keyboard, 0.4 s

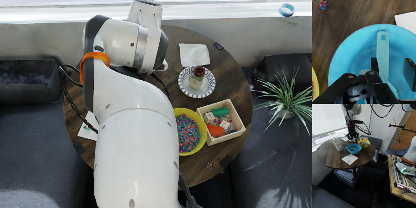R -97 663 326, -23 90 -38, -87 -1 49, 36. Camera 796, 0 89 46, 100 0 0

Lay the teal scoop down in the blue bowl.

> d2 r28 s14 x1
